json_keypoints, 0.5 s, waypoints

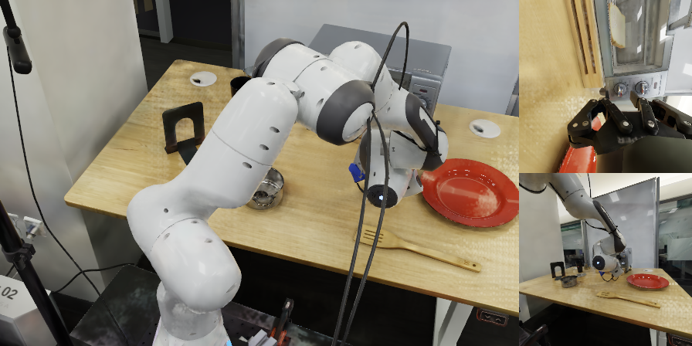R 738 -252 115, 98 0 -22, 21 -12 97, 52. Camera -472 -346 1034, 67 29 -68, 40 -92 0
{"arm": {"points": [620.5, -253.0, 140.5, 730.0, -248.2, 79.8, 745.4, -256.7, 149.4]}}

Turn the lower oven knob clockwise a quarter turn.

{"arm": {"points": [634.3, -256.1, 142.7, 745.4, -253.2, 85.0, 758.8, -260.7, 155.0]}}
